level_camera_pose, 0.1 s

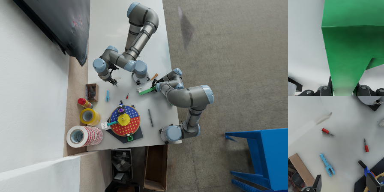R -271 1159 430, 1 100 0, 90 -1 -44, 74. L 77 1409 450, -70 65 -30, 40 0 -92, 32. Camera 1429, 0 96 26, 100 0 0
R432790358501600500590499456074 L519852362430565470540500408032

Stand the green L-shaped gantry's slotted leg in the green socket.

L519851362430565470540500408001
